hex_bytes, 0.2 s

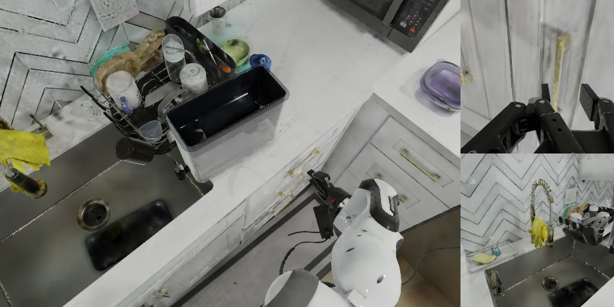R 280 988 407, -41 48 78, -33 -87 37, 37. Camera 1118, 0 89 45, 100 0 0

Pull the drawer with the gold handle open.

80980895E80C7F180A923
